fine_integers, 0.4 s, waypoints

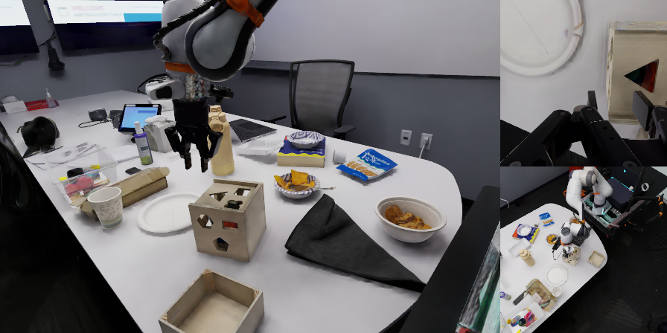R 620 239 211, 9 3 -100, -89 -44 -10, 40. Camera 68 550 483, 68 -60 -42, -68 -73 -8
61962,23941,21081,-26034,16174,-988,4042

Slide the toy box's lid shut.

58345,22408,24967,-26719,16590,-16,8736
